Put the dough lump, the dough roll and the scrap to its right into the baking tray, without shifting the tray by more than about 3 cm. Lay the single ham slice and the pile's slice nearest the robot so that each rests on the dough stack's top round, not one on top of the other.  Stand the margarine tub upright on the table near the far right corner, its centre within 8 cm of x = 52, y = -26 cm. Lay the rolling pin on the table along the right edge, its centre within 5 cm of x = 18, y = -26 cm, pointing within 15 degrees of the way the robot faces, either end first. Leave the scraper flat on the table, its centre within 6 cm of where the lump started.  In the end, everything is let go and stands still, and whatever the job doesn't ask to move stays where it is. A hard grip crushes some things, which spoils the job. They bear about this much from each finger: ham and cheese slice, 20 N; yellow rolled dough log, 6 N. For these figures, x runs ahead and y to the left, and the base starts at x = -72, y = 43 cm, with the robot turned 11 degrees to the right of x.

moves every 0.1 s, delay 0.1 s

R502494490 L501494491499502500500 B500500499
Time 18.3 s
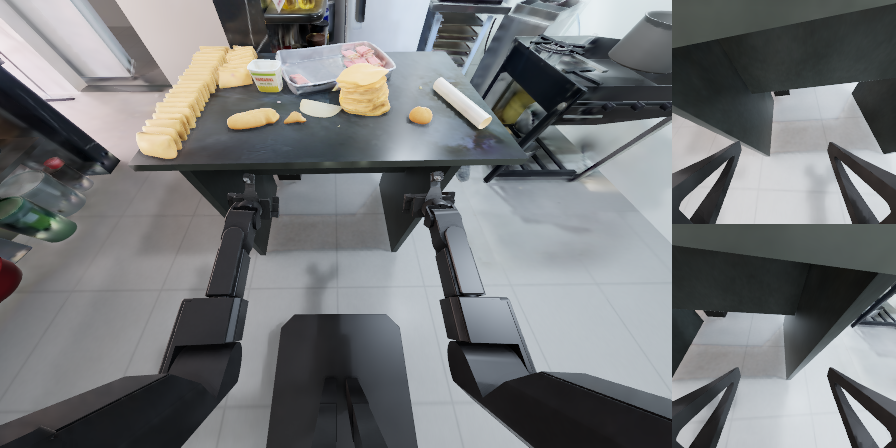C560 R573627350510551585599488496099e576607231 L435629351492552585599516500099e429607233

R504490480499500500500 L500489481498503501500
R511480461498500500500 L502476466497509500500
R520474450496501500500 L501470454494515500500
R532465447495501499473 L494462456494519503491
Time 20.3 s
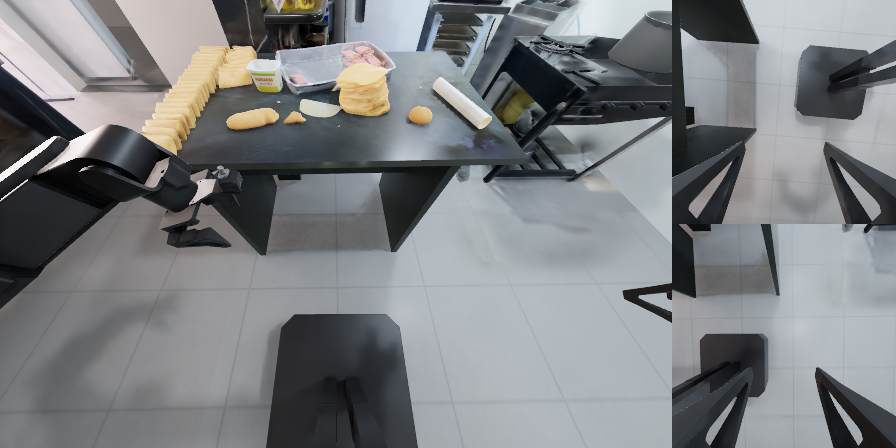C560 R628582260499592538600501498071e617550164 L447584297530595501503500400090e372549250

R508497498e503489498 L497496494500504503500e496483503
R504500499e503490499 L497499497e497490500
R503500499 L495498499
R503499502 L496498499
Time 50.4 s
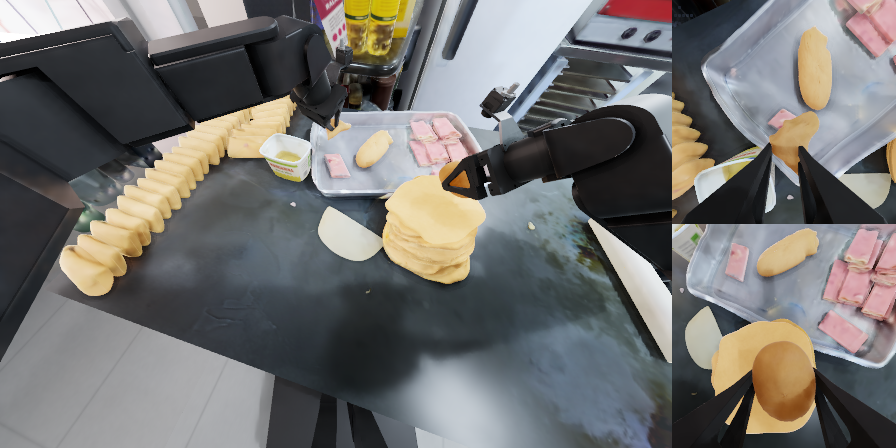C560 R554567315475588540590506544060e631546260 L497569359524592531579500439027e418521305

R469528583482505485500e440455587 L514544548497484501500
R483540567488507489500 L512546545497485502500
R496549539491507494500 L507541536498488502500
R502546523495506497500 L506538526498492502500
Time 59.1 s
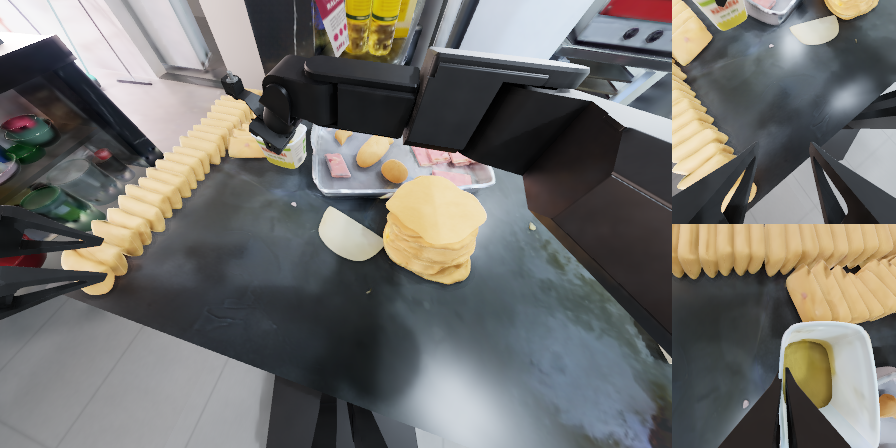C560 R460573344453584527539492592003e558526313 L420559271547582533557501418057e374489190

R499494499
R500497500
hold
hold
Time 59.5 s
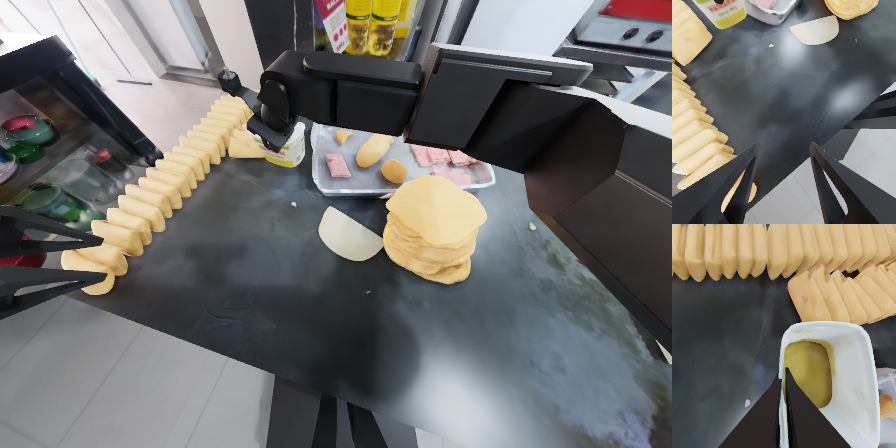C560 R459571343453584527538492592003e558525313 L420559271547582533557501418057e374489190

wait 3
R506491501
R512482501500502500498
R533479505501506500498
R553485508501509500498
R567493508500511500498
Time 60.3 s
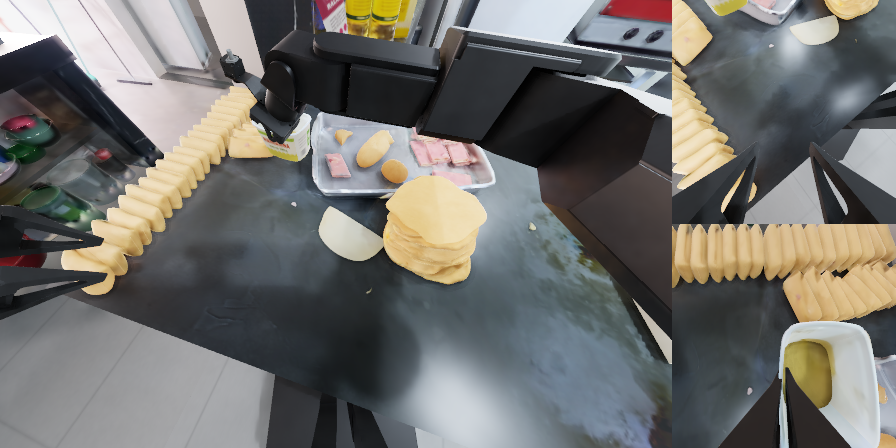C560 R469565344455584530544492589003e567523312 L420559271547582533557501418057e374489190

R569495506500512500498e559509486
R567494503500512500498e556512482
R566497503500513501498
R569503502500515500498
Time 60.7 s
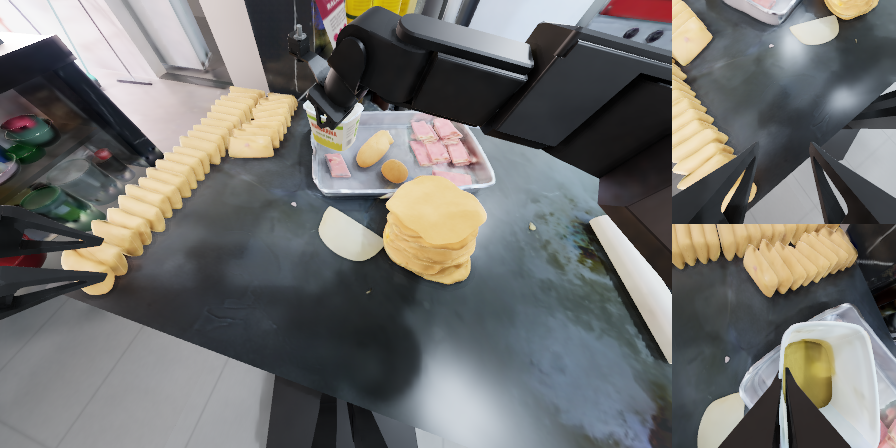C560 R494561347460584537559492581003e587523307 L420559271547582533557501418057e374489190

R570502504500516500498
R569501503500516500498
R569502503500517500498
R569503503500517499498
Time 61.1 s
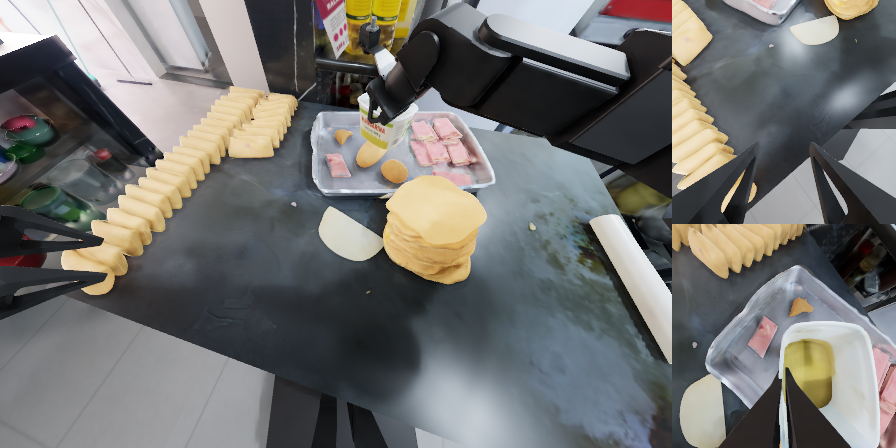C560 R521559350470583546576492565003e606523297 L420559271547582533557501418057e374489190

R570504504499518499498
R570504505499519500498
R571505505499519500498
R572507504499519499498
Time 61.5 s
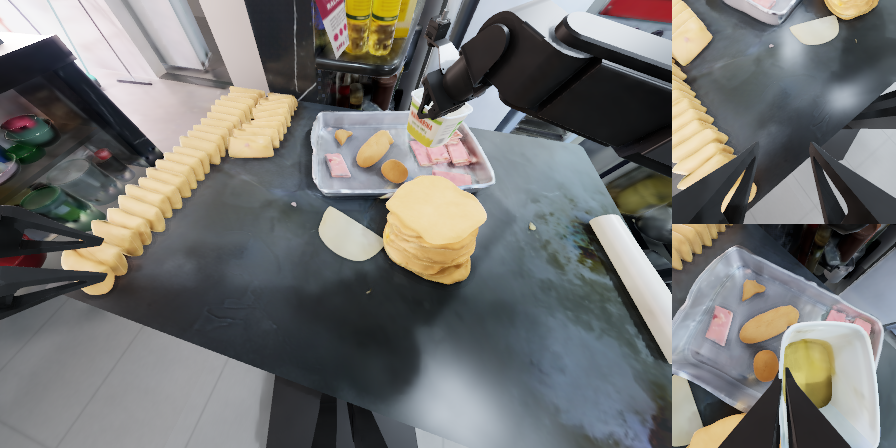C560 R552558352484583553591492540003e622522284 L420559271547582533557501418057e374489190

R572507505499520499498e525505469
R573509506499520500498e522506470
R576510508499521500498
R579511507499521499498
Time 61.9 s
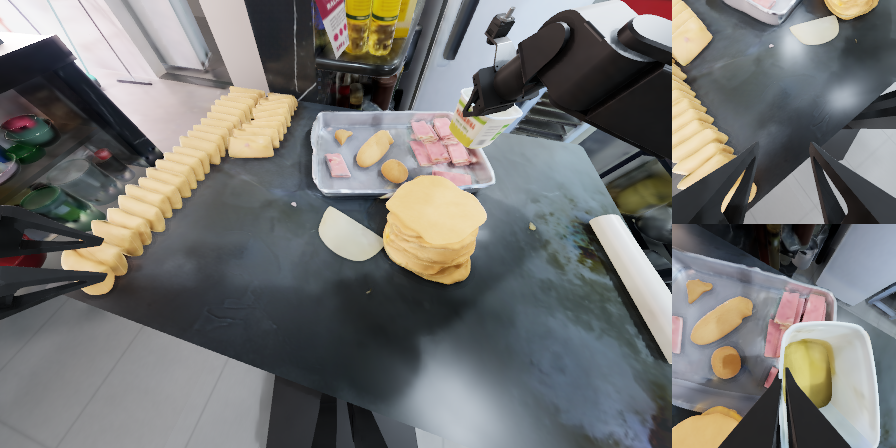C560 R574558354496583555598492520003e630522274 L420559271547582533557501418057e374489190

R578513507499520499498
R577519505497520500498
R578523504497520500498
R578526504498519500498
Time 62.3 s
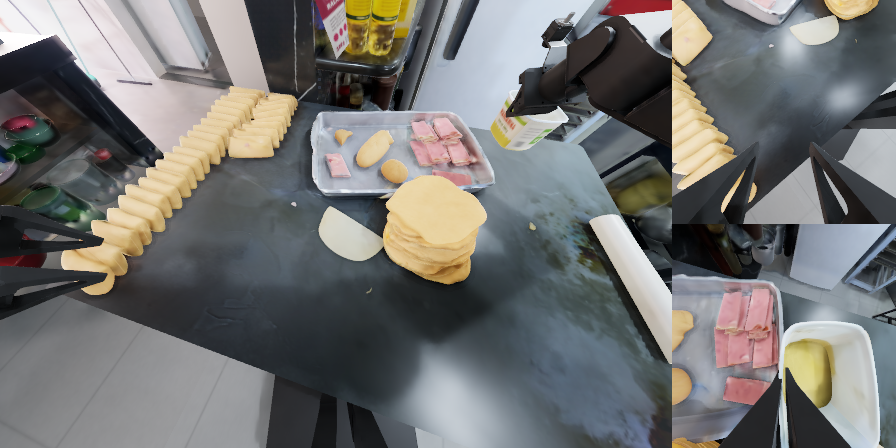C560 R601561357509583555600492495003e635522265 L420559271547582533557501418057e374489190

R579528502498518500498e506512487
R579530501497517499498e504513490
R580530502498517499498
R572526500498515499498
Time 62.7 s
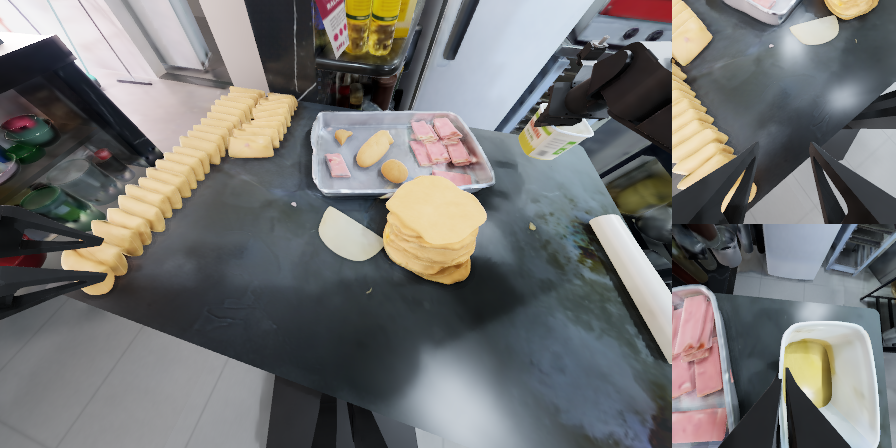C560 R630570361520583552596493475003e637525261 L421559271547582533557501418057e374489190

R564525498498513499498
R545527497497509500498
R533529495497507500498
R517527497498504500498
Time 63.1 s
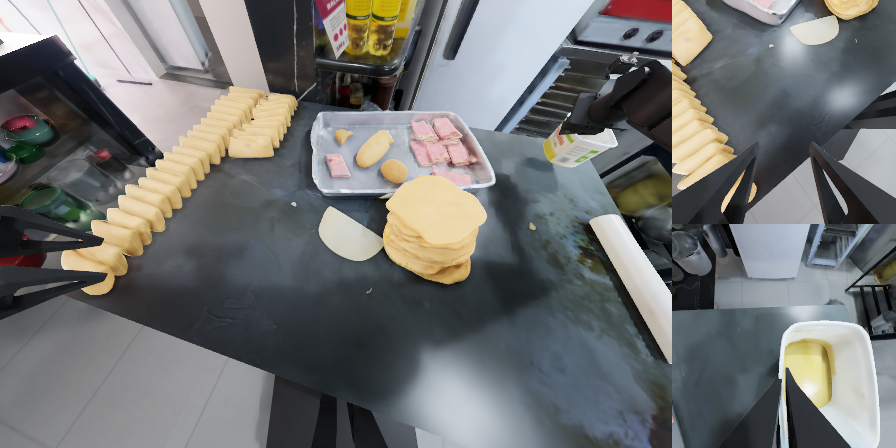C560 R649576361527582550592492463003e637526261 L421559271547582533557501418057e374489190

R508526497497502500498
R505518497498501500532
R504512496498501500532
R504510496498501500523
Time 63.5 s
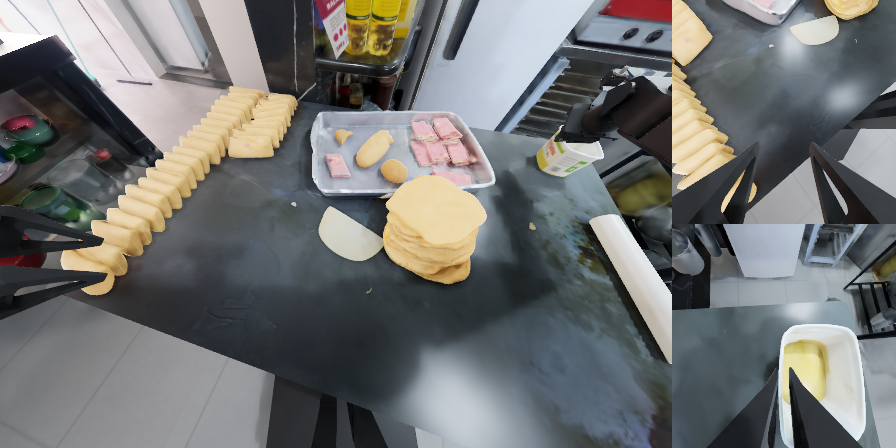C560 R651580362527583549592492462020e636527262 L421559271547582533557501418057e374489190

R504510495498501500505
R504510495
R504510495
R504508496
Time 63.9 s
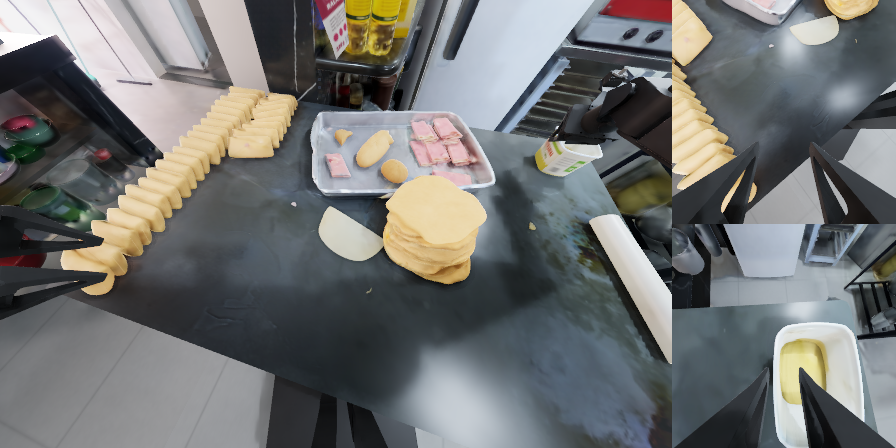C560 R651581361527583549592492462033e636528262 L421559271547582533557501418057e374489190

R502505498
R500503499
R499502500
hold
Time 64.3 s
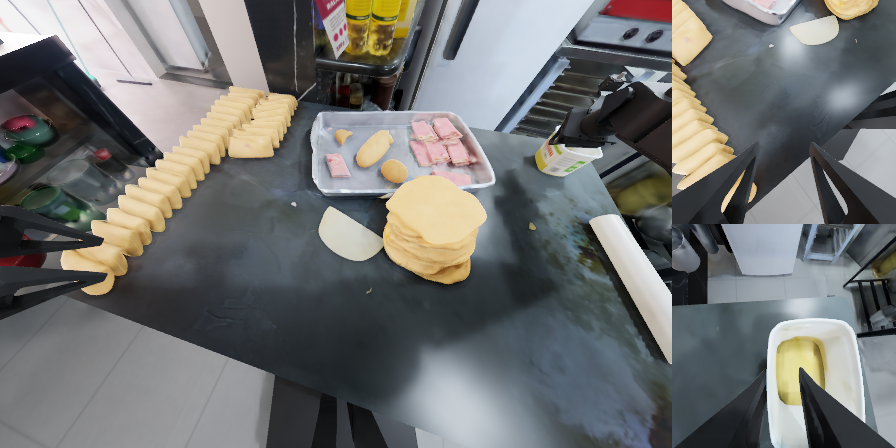C560 R652582361528583548592492461033e636528262 L421559271547582533557501418057e374489190

hold
hold
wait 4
R498491500 L502491503
R496482500500499500500 L504483505500499501500
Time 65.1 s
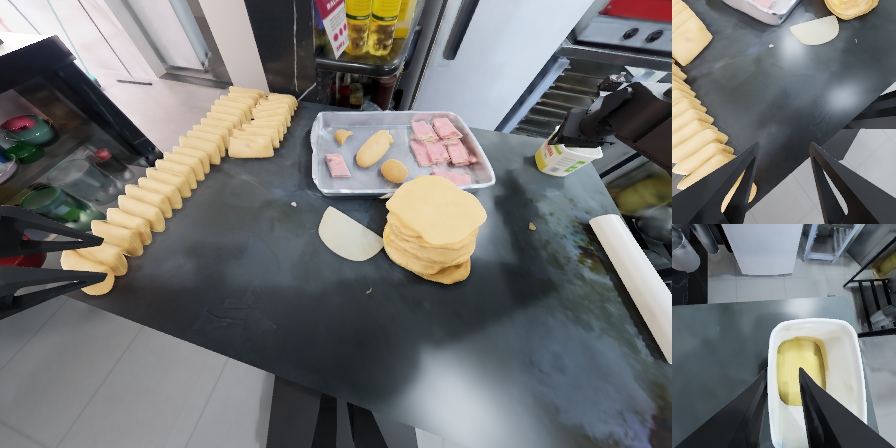C560 R651583361527584547592492461033e636528262 L421559271547582533558500418057e374489190

R487470499500494500500 L514485517500496503500
R477459499501489500500 L526492524498494503500
R467461495501481500500 L546503531496495502500
R459473489499475501500 L556510538495492502500
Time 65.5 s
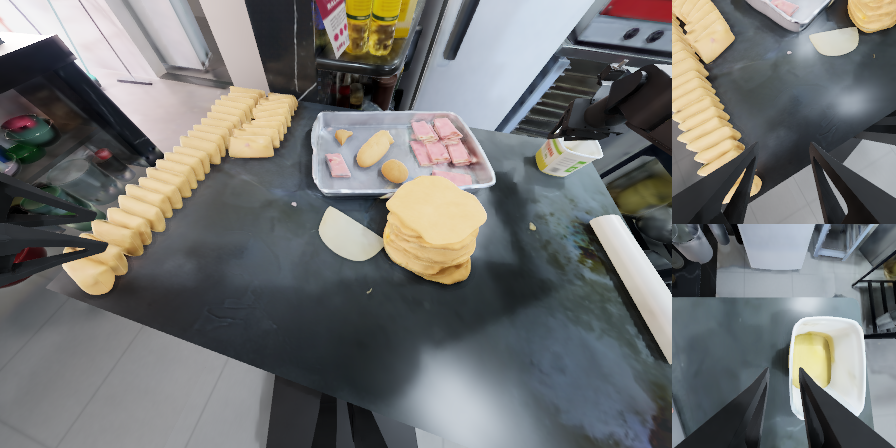C560 R642574359518586548597493476033e637525260 L424554283534585540572503431057e371496202

R457484487497473501533 L564512538494492502505
R459488489497472500533 L565511537493492502505
R462491490497473500519 L564510540494490502500
R466493489497474500500e501500497 L562509543495487501500
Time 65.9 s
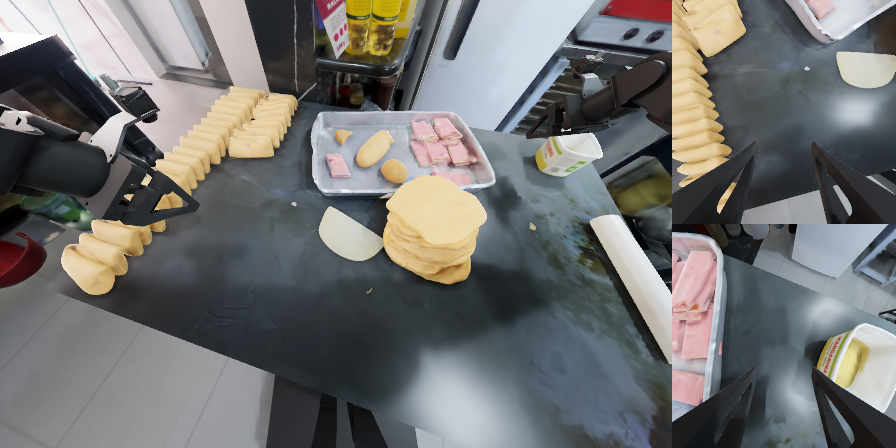C560 R625573355499589545599495513064e639523256 L441558298520591537586502448062e367514239

R468494489497474499500e500502500 L561513542492487501500
R467495491497474500500 L553516545490484502500
R465501491496473499500 L549515550492482503500
R463501494496473499500 L547517549491481504500
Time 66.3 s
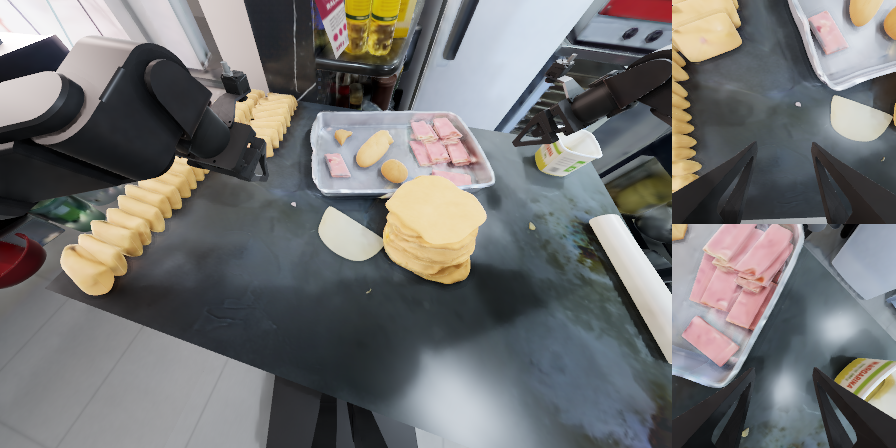C560 R611572350482592536586497551065e639523257 L462563315510595531596499471062e388523283

R465501494496474497500 L547521548490482503500
R465499495497474497500 L546520550491481502500
R462501494498474497500 L545521550491481501500
R461504494498474497500 L546521550492482501500
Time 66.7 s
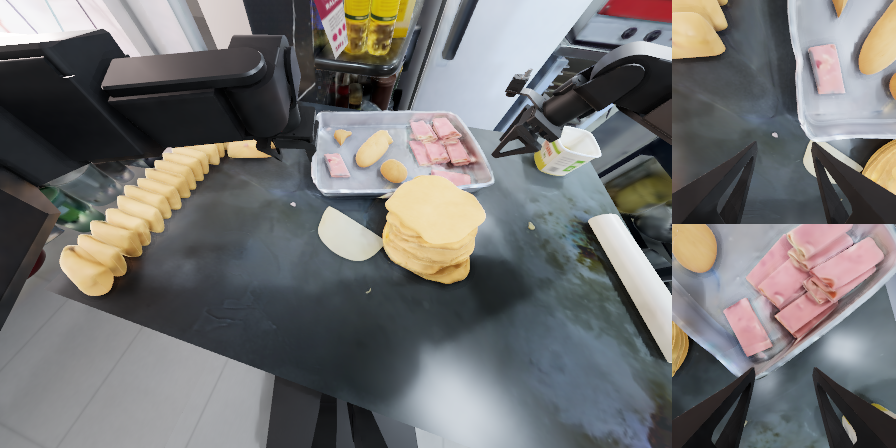C560 R596575345474594520558499581065e635525265 L479570333501598519600500497062e414520303

R459506492498474496500 L543523547493483500500e563504522
R456506492498475496500 L541525543493485499500e561506516
R464504494499481497500e486490522 L529519534497489501500
R471501496500487498500e489486517 L521517523497492500500
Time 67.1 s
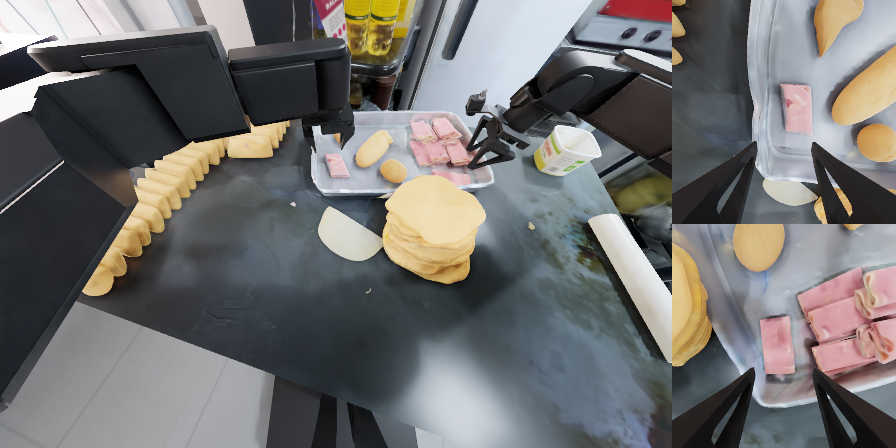C560 R579580341473596506526502597065e629527273 L495578350498599510598500518062e436521311

R489497497501493496500 L511514508497497500500
R496496499502497498500 L507511500497499500500e509503501
R499496500 L506507496
R500495500 L505504498
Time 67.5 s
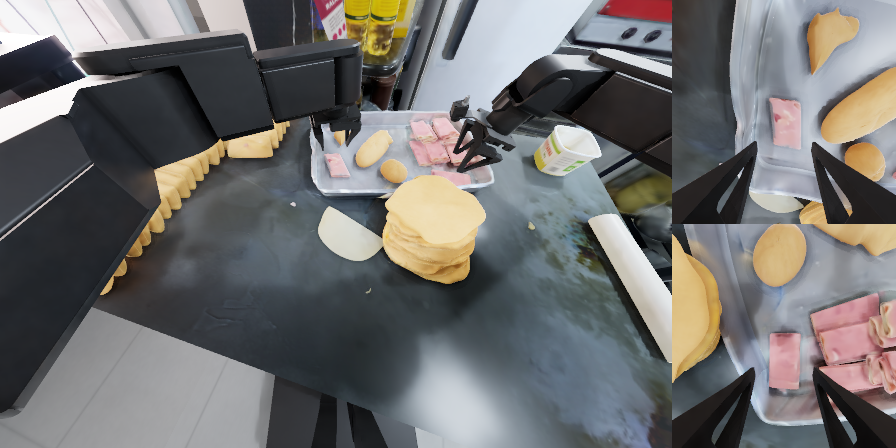C560 R574580340474596503518502598065e627524277 L498581355498600507597500523062e442522312

R500496500 L506503498
R500495500 L506503498
R501495501 L506502497
R501497501 L503502498
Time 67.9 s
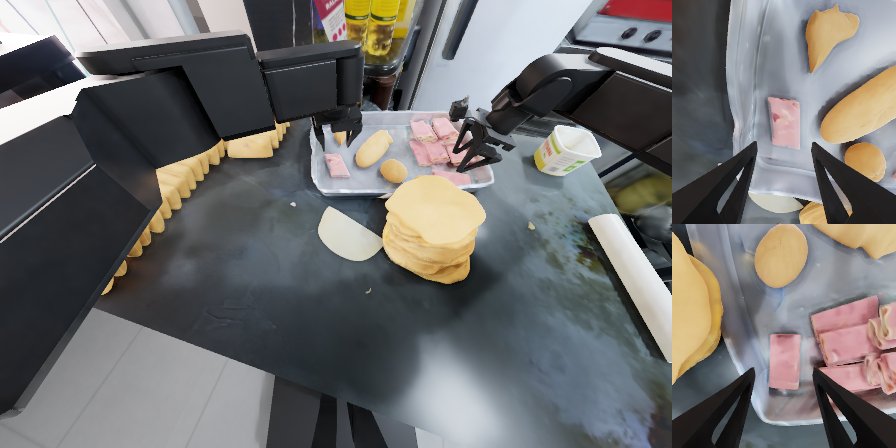C560 R574580340474597504517501599065e627524277 L499581355498600507597500523062e443522313

L501501499
hold
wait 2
R499508501499499497500 L501509499500498500500
R498518501498498493500 L500516498500497500500
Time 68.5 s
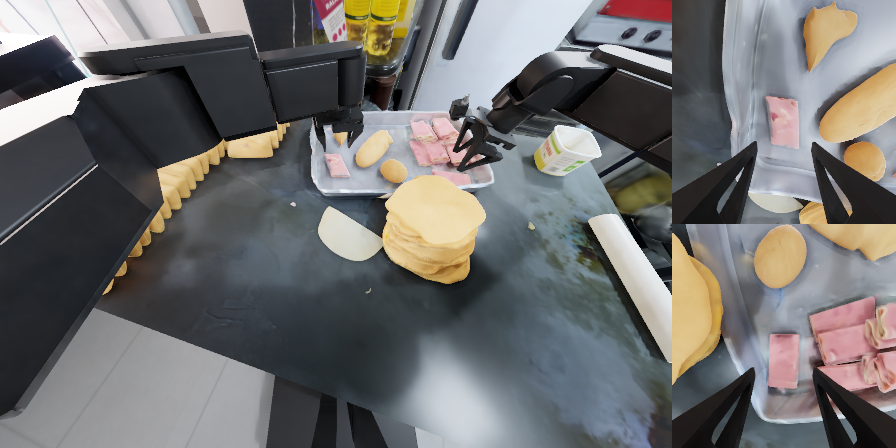C560 R574580340475597504517500599065e627524278 L499582355498600507597501522062e444523313

R495528502496498492500 L501526496499496499500
R492534502496498492500e484504519 L500528498500496499500
R497535501496499495500e487504514 L500524498499497499500e503513498
R502530498497500497500 L500519499e502508499
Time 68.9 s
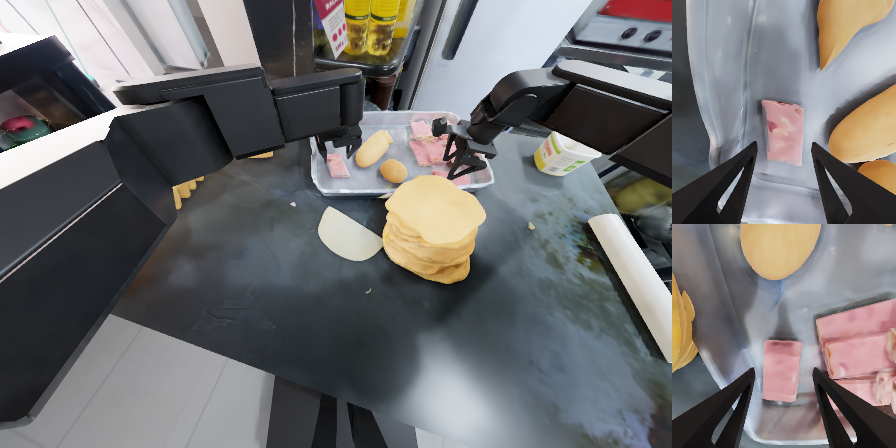C560 R572592340487599500512502599065e623525282 L499593353498600507596500527062e445531312

R503519503 L499511502
R500518499 L500512500
R499513499498501500495 L501509498499500500495
R498506500498501500495 L500503500500500500495
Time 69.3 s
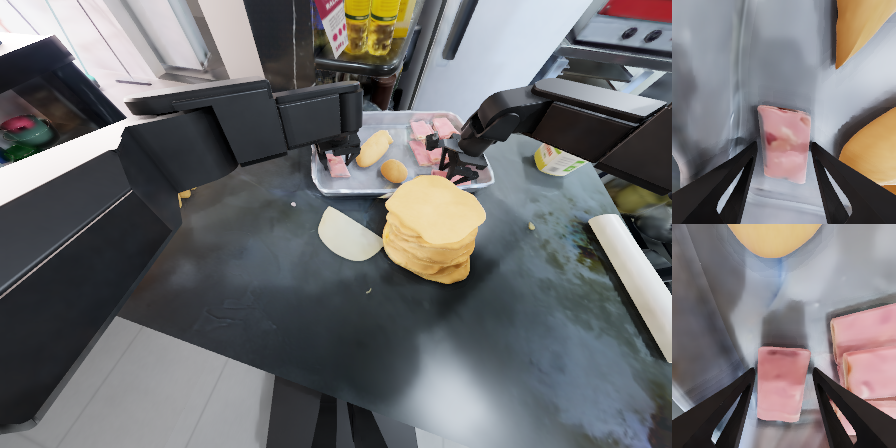C560 R573596341488599501513501599065e621527283 L499596354497600507596501528061e445533312

R498505500499501501494 L500502499500500500494
R498505499499500501494 L499502499499499500494
R499505498499500501494 L499502499499499500494
R499505499499501500494 L499502500500500500494
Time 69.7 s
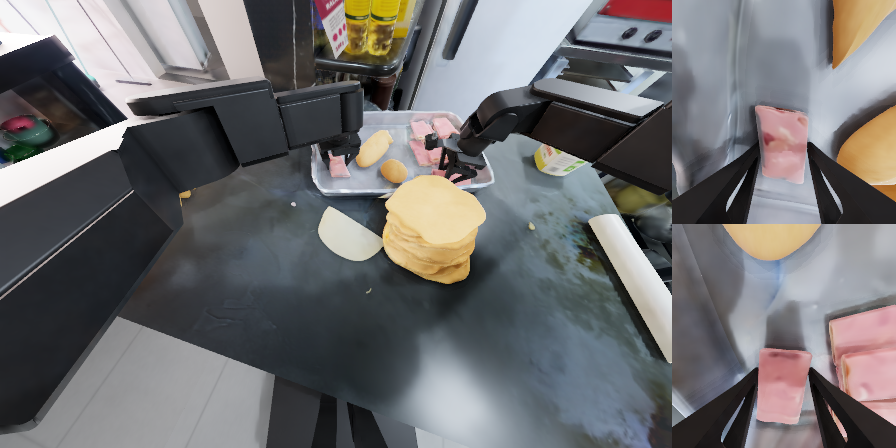C560 R573596341488599501513501599055e621527284 L499596354498600507596500528051e445533312

R500505499499501500494 L499502499500500500494
R499505498498500500494 L499502499499500500494
R499504498499500500494 L499502498499500500494
R499504499499500500495 L499502499500500500495
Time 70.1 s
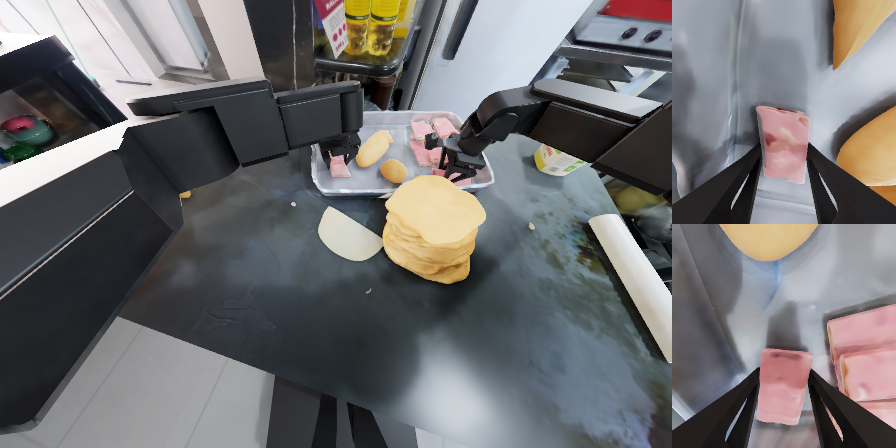C560 R573596342488599501513501599052e621527284 L499596354498600507596500528047e445533312

R499504498499500500495 L499502499500500500507
R499504498499500500507 L499502498
R499504498 L499502499
R499498500 L499497499
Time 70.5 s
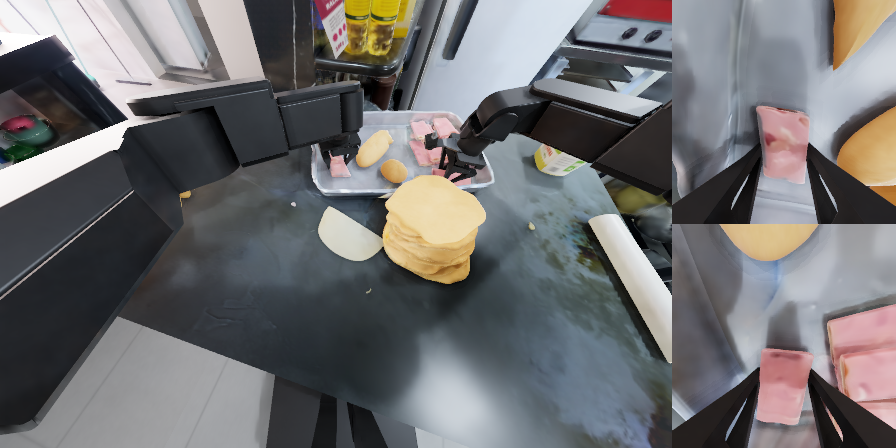C560 R573596342488599501513501599052e621527284 L499596354498600507596500528047e445533312

R499493501 L499491499
R499482503 L499479500
R499472505 L499469501
R500466508 L500461506503501500500
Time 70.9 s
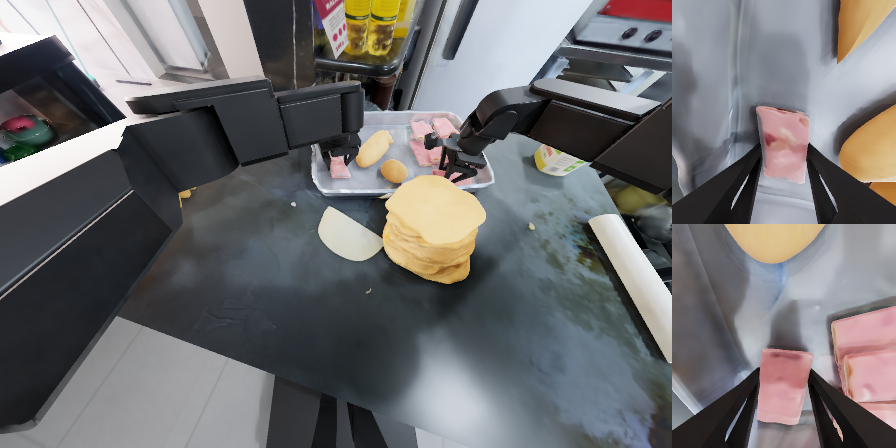C560 R573593341488599498514504599052e621525284 L500594352497600505596501528047e446531312

R500467506e502473500 L500461506503501499500
R501481502e502479500 L499475504
R503489500 L498486503e497484501
R503495499 L496491503e497488501
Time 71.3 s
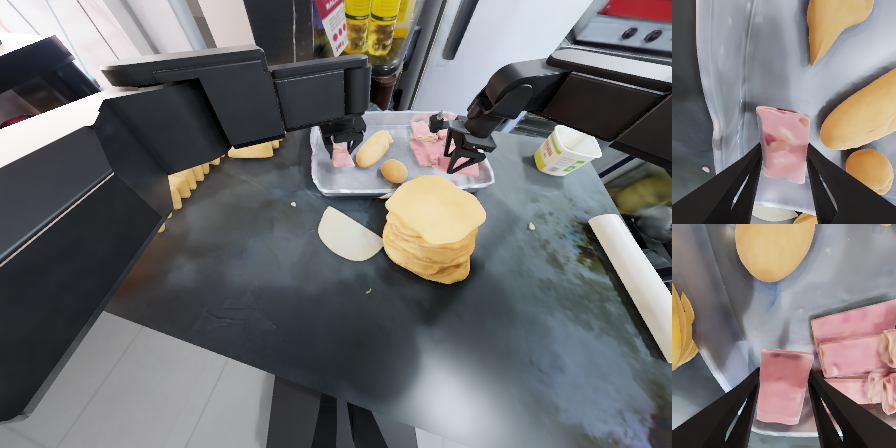C560 R572586343488599499513503599052e620520285 L502587352499600505596500526047e446525313

R502495499 L494487508503499501500
R502495499 L495487507503499500500
R502494499 L495488506
R502494500 L495491505
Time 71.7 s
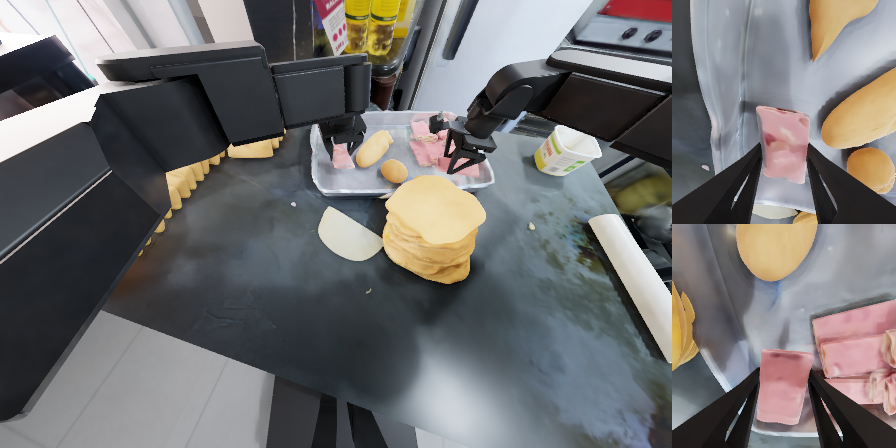C560 R572586343489599499513503599052e620520285 L501586352498600505596500526047e446524313

R501495501 L496495503
R500498500 L499498501
hold
hold
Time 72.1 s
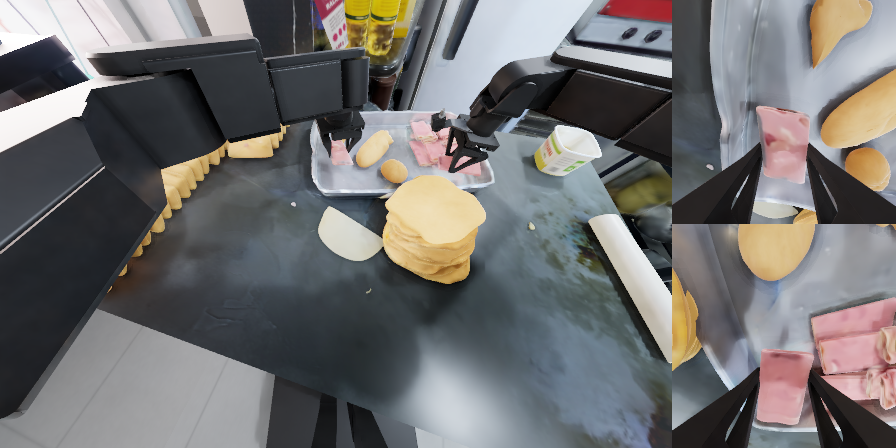C560 R573585343488599499513502599052e621519285 L500585353498600507596500527047e445522313

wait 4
L504491494500506500500
L509483488501511501500
L517479481502521501500
L523483473501529500500
L521489470500531500500
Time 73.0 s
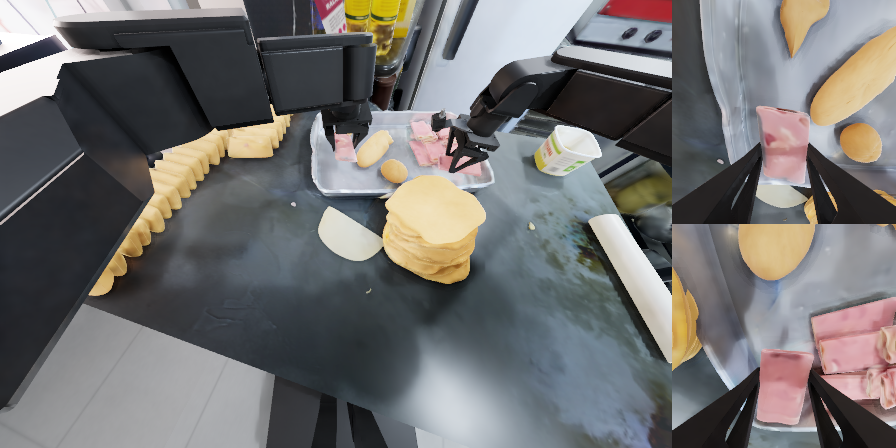C560 R573585343488599499513502599052e621519285 L505578349499600510600500506047e444516313

L518491472501530500500e497478499
L516492475501529500500e499477498
L515489479502530501500
L515493479501529500500
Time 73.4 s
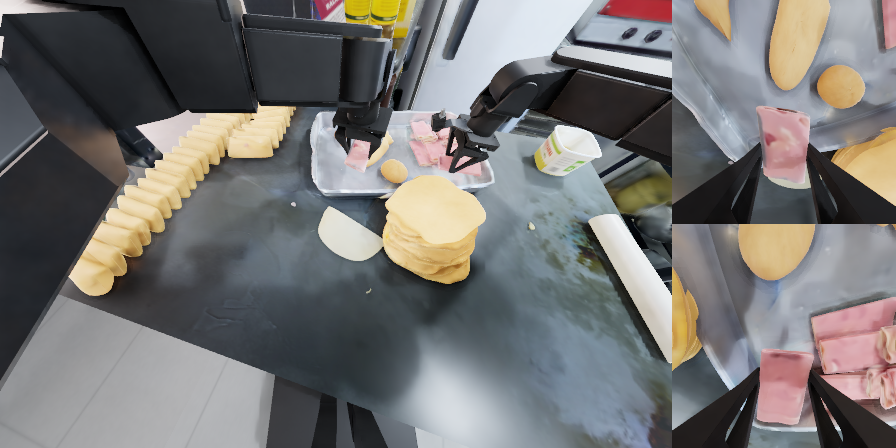C560 R573585343488599499513502599052e621519285 L513574338505599509593499462047e443508312

L514495480502529500500
L513495480501529500500
L513494481501528500500
L513494483502528499500e503485498
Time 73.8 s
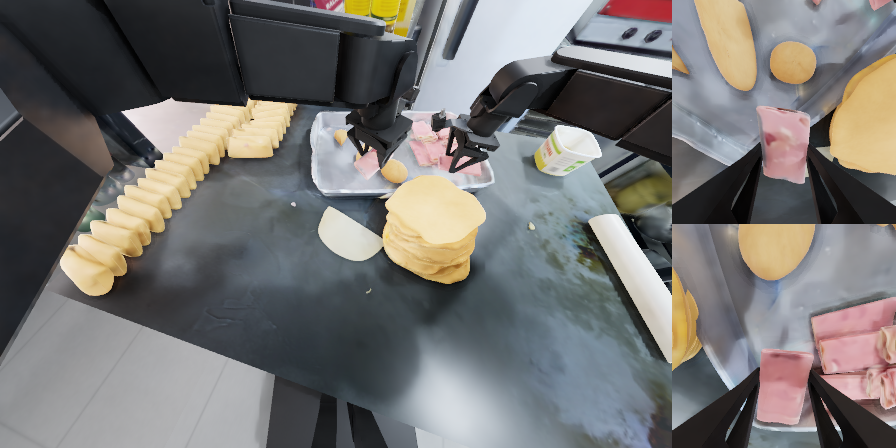C560 R573585343488599499513502599052e621519285 L520571330510599508567499426047e442504312

L513495482501529499500e505485498
L512495482501528500500
L515498481500528499500
L517501481500528500500
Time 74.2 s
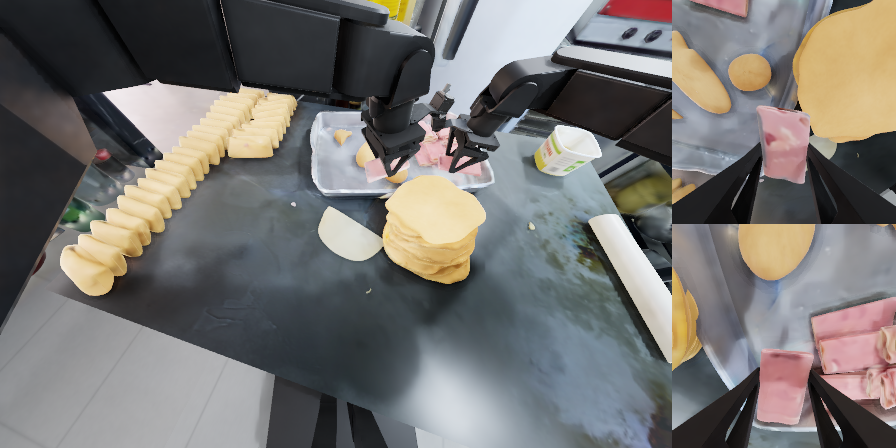C560 R573585343488599499513502599052e621519285 L525568322515599503529499404047e443500311

L518500483501527499500
L522500482500528499500
L523501480500529499500
L524501482500528499500e529496501
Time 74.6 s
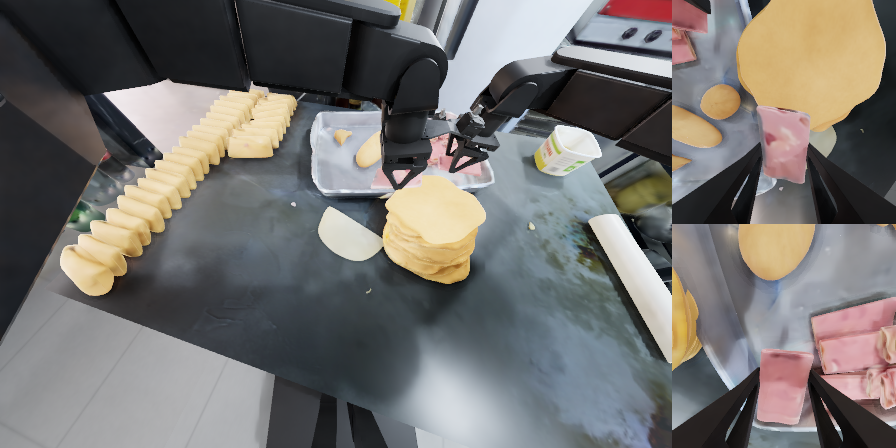C560 R573585343488599499513502599052e621519285 L531568313516599496481499402047e448499311

L525502479499528499500e531498501
L526503478500528499500
L527504476500528499500
L524510479499522499500
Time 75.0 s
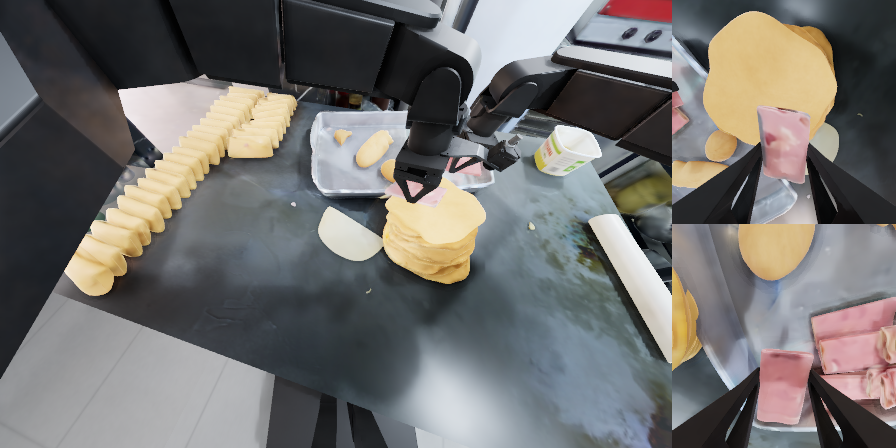C560 R573585343488599499513502599052e621519285 L538568304513599489442499419047e458500312

L523515481498515499500
L515519487498508500500
L511519490498505500500
L507512494498502500514
